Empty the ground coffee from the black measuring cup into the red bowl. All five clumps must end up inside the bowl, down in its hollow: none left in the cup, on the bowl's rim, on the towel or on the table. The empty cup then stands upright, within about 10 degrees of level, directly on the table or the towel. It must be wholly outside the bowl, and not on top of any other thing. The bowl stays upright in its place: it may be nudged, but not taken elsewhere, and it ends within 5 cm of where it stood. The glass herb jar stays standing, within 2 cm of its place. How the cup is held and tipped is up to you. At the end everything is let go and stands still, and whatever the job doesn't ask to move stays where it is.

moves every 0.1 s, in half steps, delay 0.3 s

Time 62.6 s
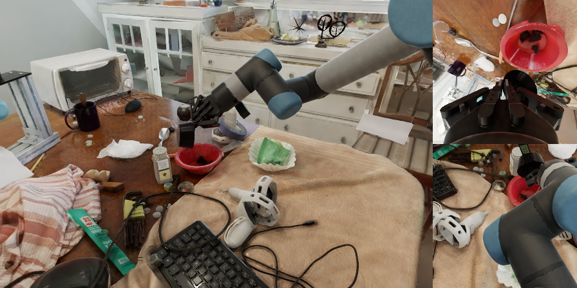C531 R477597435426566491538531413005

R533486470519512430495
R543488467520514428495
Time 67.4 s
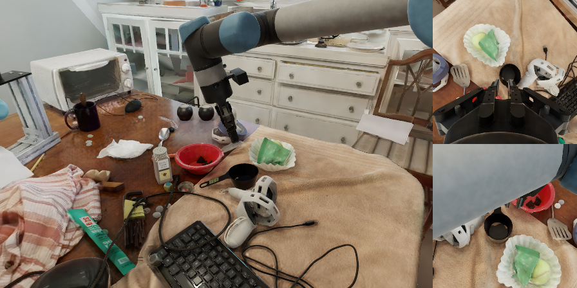C531 R510597417533594489514484402021

hold
hold
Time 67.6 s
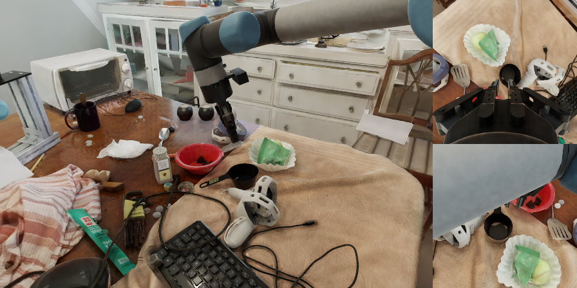C531 R510597417533594489514484402021

hold
hold
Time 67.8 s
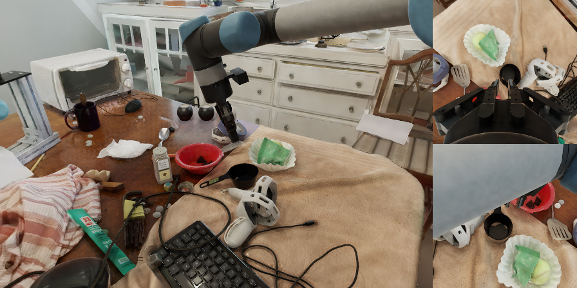C531 R510597417533594489514484402021

hold
hold
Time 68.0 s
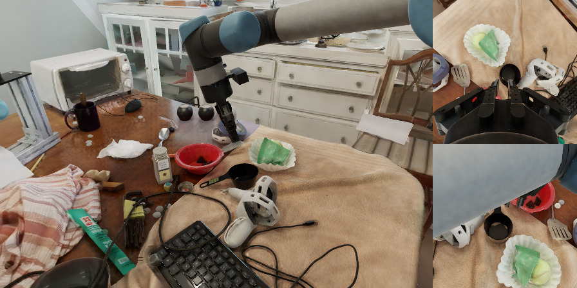C531 R510597417533594489514484402021

hold
